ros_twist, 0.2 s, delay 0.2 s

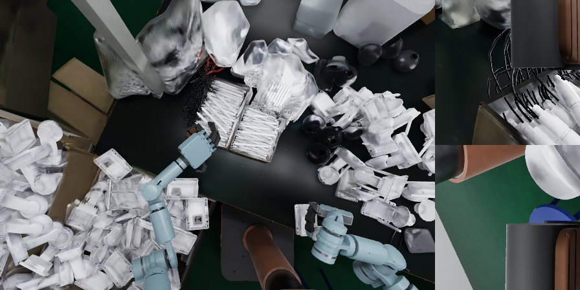R 231 -128 152, -93 29 -22, 9 77 63, 116, tips -77 -53 121, -112 -183 109, -88 -196 104, -14 -81 62, 5 -92 53. L 586 342 136, 38 46 -80, 84 -53 10, 96, tips -77 62 115, -97 171 112, -73 183 109, -12 82 61, 8 92 54. Camera 499 264 1082, 7 0 -100, 1 -100 0

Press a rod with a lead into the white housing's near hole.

right_twist: {linear: {x: 0.008, y: -0.003, z: 0.002}, angular: {x: 0.02, y: 0.00, z: 0.01}}
right_gripper: {position: 0.088}
right_thumb: {thumb_x: 0.003, thumb_y: -0.016, thumb_z: -0.008}
right_index: {index_x: 0.024, index_y: 0.041, index_z: 0.014}
right_middle: {middle_x: 0.024, middle_y: 0.044, middle_z: 0.016}
right_ring: {ring_x: 0.000, ring_y: 0.000, ring_z: 0.000}
right_little: {little_x: 0.000, little_y: 0.000, little_z: 0.000}
left_twist: {linear: {x: 0.049, y: -0.058, z: 0.020}, angular: {x: 0.00, y: 0.00, z: 0.00}}
left_gripper: {position: 0.097}
left_thumb: {thumb_x: 0.000, thumb_y: 0.000, thumb_z: 0.000}
left_index: {index_x: 0.026, index_y: -0.055, index_z: 0.007}
left_middle: {middle_x: 0.000, middle_y: 0.000, middle_z: 0.000}
left_ring: {ring_x: 0.000, ring_y: 0.000, ring_z: 0.000}
left_little: {little_x: 0.000, little_y: 0.000, little_z: 0.000}
